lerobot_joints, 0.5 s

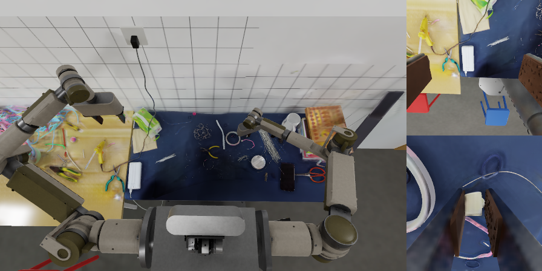R joints -24 67 -73 -109 -74 -148, 536 -248 16, 0 0 -100, 35 -94 0, 17. L joints -30 37 -103 -114 108 -57, 420 379 467, 1 -1 -100, 5 -100 1, 84. Camera 42 -3 1260, 37 1 -93, 1 -100 -1
{"right_j1.pos": -24.5, "right_j2.pos": 67.2, "right_j3.pos": -72.6, "right_j4.pos": -109.0, "right_j5.pos": -74.2, "right_j6.pos": -148.4, "right_grip.pos": 21, "left_j1.pos": -30.0, "left_j2.pos": 37.0, "left_j3.pos": -103.2, "left_j4.pos": -114.2, "left_j5.pos": 107.6, "left_j6.pos": -57.2, "left_grip.pos": 100}

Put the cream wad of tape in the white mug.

{"right_j1.pos": -21.9, "right_j2.pos": 64.6, "right_j3.pos": -75.9, "right_j4.pos": -107.3, "right_j5.pos": -75.7, "right_j6.pos": -145.5, "right_grip.pos": 16, "left_j1.pos": -30.1, "left_j2.pos": 36.9, "left_j3.pos": -103.0, "left_j4.pos": -114.2, "left_j5.pos": 107.8, "left_j6.pos": -56.9, "left_grip.pos": 100}
